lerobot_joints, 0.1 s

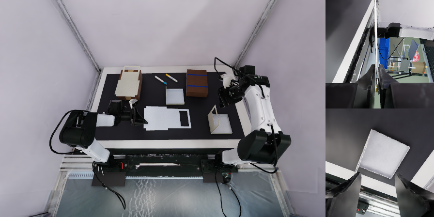R joints -10 85 83 -69 -14 -32, 298 -334 205, 36 18 -91, 43 -90 -1, 49. L joints -6 97 31 21 78 -42, 231 112 108, 5 -99 -14, -6 -14 99, 2. Camera -101 -15 855, 49 3 -87, 1 -100 -3
{"right_j1.pos": -10.2, "right_j2.pos": 84.6, "right_j3.pos": 83.2, "right_j4.pos": -68.7, "right_j5.pos": -13.8, "right_j6.pos": -32.2, "right_grip.pos": 52, "left_j1.pos": -6.3, "left_j2.pos": 97.0, "left_j3.pos": 30.6, "left_j4.pos": 20.9, "left_j5.pos": 77.7, "left_j6.pos": -41.9, "left_grip.pos": 2}

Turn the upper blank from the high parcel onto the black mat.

{"right_j1.pos": -10.2, "right_j2.pos": 84.6, "right_j3.pos": 83.2, "right_j4.pos": -68.7, "right_j5.pos": -13.8, "right_j6.pos": -32.2, "right_grip.pos": 54, "left_j1.pos": -9.8, "left_j2.pos": 108.0, "left_j3.pos": 34.0, "left_j4.pos": 25.1, "left_j5.pos": 76.9, "left_j6.pos": -42.0, "left_grip.pos": 0}
